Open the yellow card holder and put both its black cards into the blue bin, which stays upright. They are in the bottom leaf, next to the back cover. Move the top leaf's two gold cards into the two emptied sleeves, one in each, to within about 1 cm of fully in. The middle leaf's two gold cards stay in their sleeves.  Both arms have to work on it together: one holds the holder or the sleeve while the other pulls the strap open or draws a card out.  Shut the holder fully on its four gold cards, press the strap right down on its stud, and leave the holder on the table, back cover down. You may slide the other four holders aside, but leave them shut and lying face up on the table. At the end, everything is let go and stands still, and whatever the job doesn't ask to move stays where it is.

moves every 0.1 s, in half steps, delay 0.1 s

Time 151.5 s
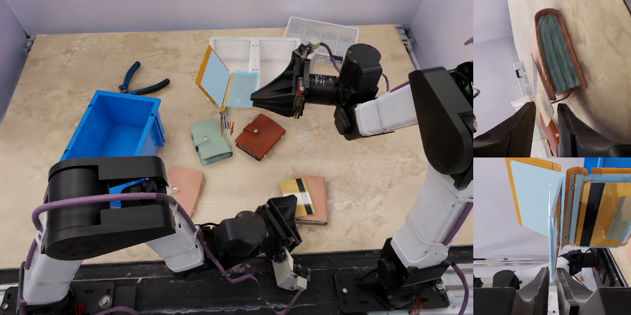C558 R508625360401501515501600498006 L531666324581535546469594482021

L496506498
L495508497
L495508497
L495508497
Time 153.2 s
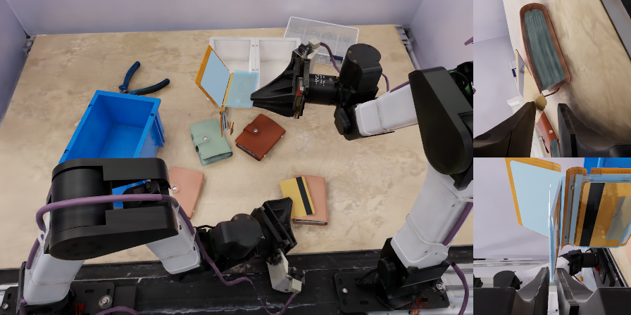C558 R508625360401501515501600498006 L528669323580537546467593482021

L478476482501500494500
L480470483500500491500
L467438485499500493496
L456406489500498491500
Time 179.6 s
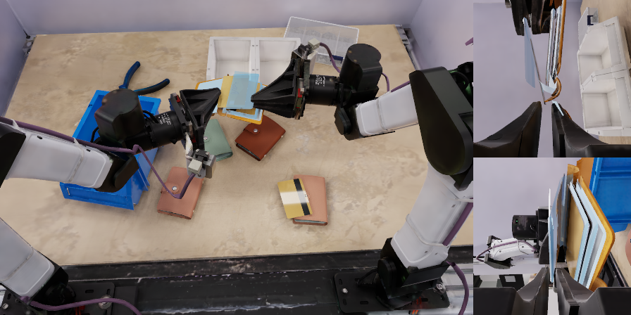C558 R508625359401502513501600498006 L493628363591506541496600495009

R500500504 L500484504505498498500
R502502505 L500488504
R502502505 L503488504
R500502504 L501488503
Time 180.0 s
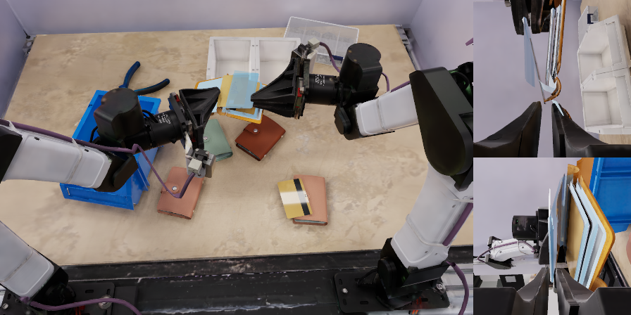C558 R508625359401501513501600498006 L492627364591506542496600495009

R501502503 L501488503
R501504503 L501490503
R501504503 L502490501
R502504501 L503492499
R502504501 L503492499
R502506501 L500492500
R502506501 L500492500
R502504501 L500492500
R502504501 L503492499
R500504500 L503492499
R500504500 L502492501
R500504500 L500494500
R500504500 L500494500
R501504498 L501494498
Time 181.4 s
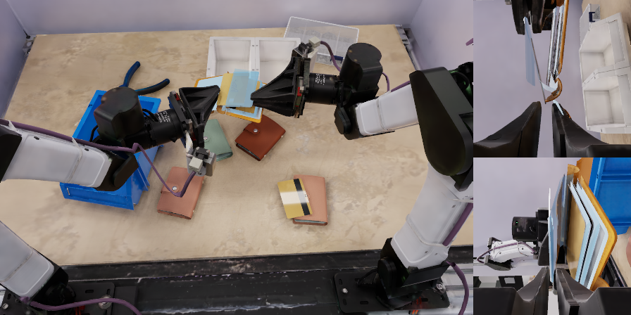C558 R508625360401501514501600499006 L492627364590506543496600495010

R501504498 L501494498
R500504500 L501494498
R498504499 L505494498501502494500
R499504497 L508494497501502489500
R501504498 L510498498498500486500
R501504498 L512502499497500485500
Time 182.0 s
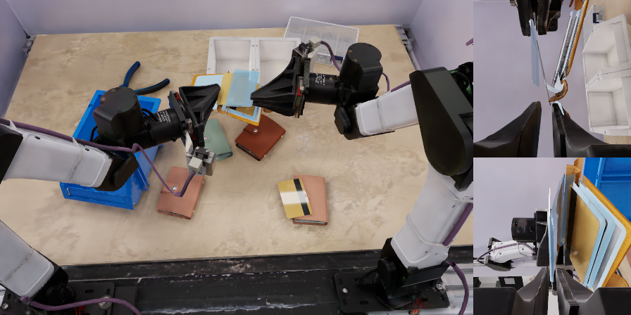C558 R508625360401501515501600499006 L493626364591503542498600497010

R499504497 L511502497495500484500
R500504496 L512502495495500484500
R500504496 L510502494496498487500
R500504496 L507504495496498491500
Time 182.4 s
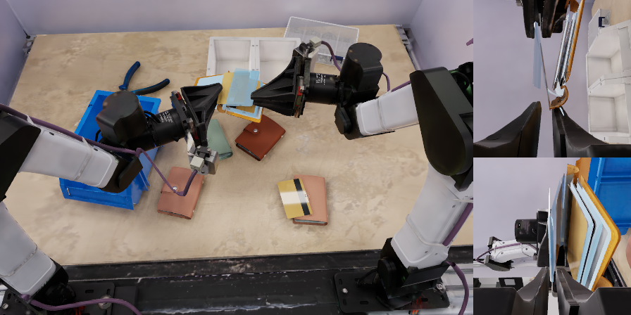C558 R508625360401501515501600499006 L494626365591498542504600496010

R500504496 L504504493496498494500
R499504497 L504504493
R499504497 L504504493
R499504497 L504504493
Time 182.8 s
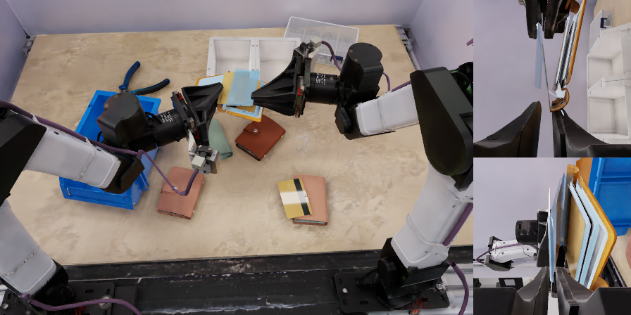C558 R508625360401501516501600499006 L494625365591497542506600495010

R499504497 L504504493
R499504497 L504504493
R498504499 L503506495
L503504495
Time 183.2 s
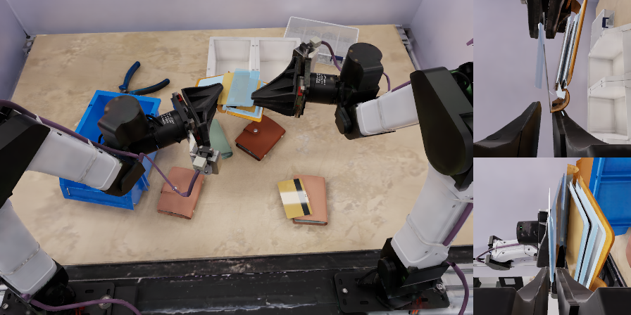C558 R508625360401501515501600499006 L494625364590495544507600495010

L502504496
L502506496
L502504496
L502504496
L502504496
L502504496
L502504496
L502504496
L502504496
L502504496
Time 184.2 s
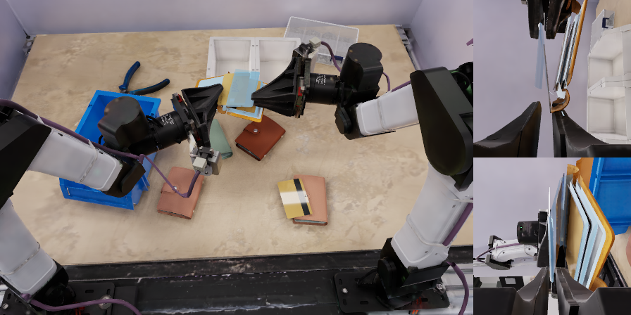C558 R508625360401501515501600498006 L494626364590495544508600495010

L501504498
L501502498
L503502499
L501502498
L501502498
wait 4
L503500499502502501490
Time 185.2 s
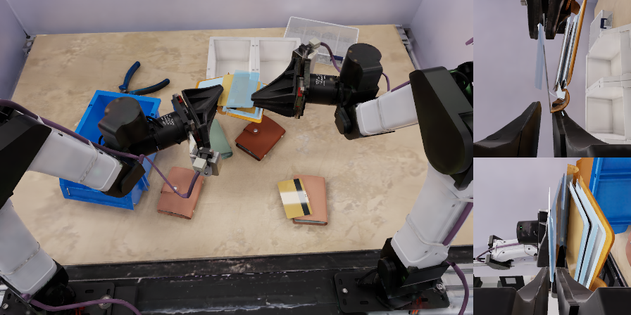C558 R508625360401501514501600498006 L494626364590496543507600495010

L503500499500502500490
L500496500
L500492500
L500492500
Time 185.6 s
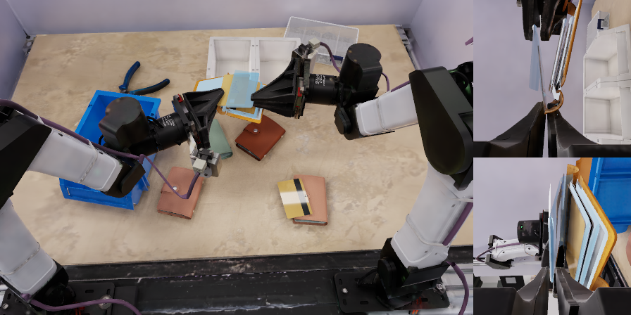C558 R508625360401501514501600498006 L494627364590497543506600494001

L499492502
L499494502
L499494502
L499494502
L499494502
L498494504
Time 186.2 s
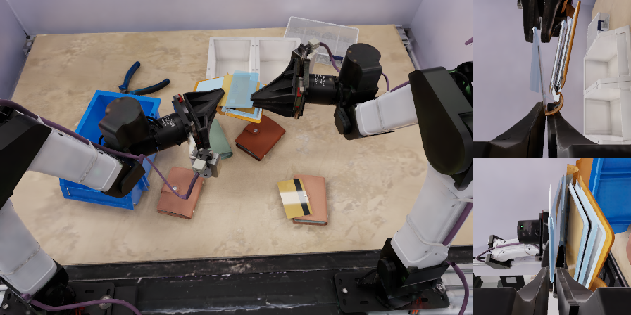C558 R508625360401501514501600497006 L495627363591497542506600494001

L498494504
L498494504
L498494504
L498494504
L498494504
L498496504
L498496504
L498496504
L498496504
L498496504
L498496504
L498496504
L498496504
L498498504
L498498504
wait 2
L494500504
L487500504
L482502504
L478504504
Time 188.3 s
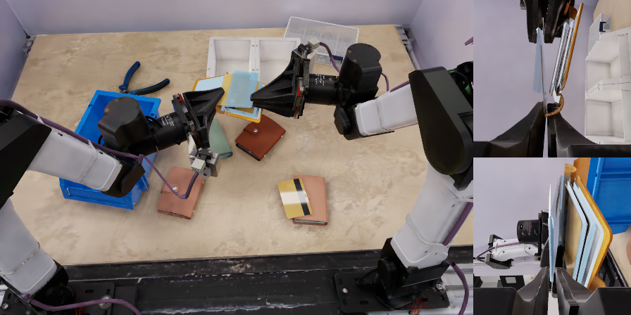C558 R508625360401501514501600498006 L494626363591496541507600495001

L473506504
R504500497 L470508505
R504500497 L458510508498494504500
R505500496 L448514509498492504500
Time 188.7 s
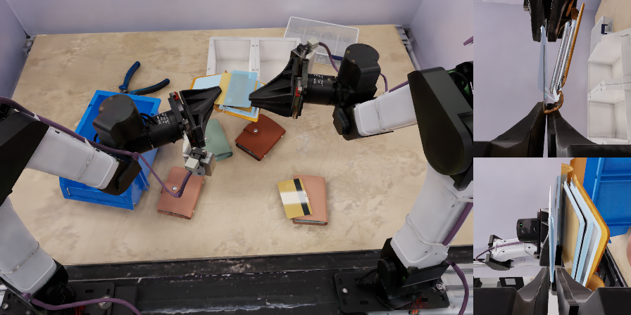C558 R507625360401501515501600498006 L493625364592495539508600495000

R505500496 L440516512497492505500
R505500496 L436514510497490505500
R503500495 L440496507499492511500
R499500493 L441480506498492517500
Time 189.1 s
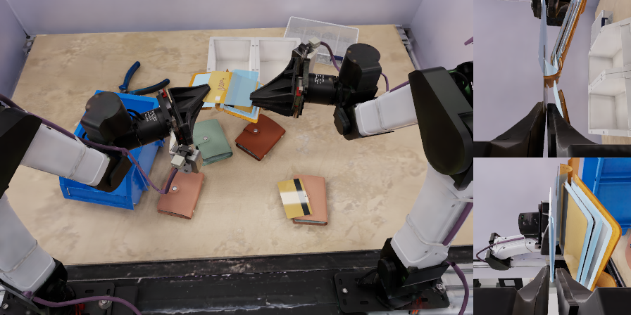C558 R507625360401501516501600499006 L488626365592495538507600496000

R499500493 L441464506500492522500
R499500493 L443456507501494525500
R499500493 L449466508494496524500
R498500495 L451480508485496524500
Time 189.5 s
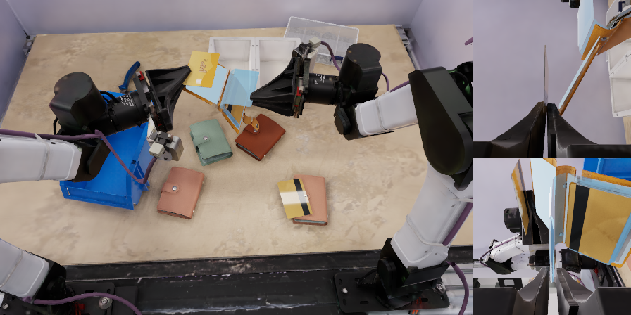C558 R508625360401501515501600499006 L479613366592496540503600504000

R498500495 L451484504482496522500
L453478500481496519500
L467498499483496516500
L479524498482496513500
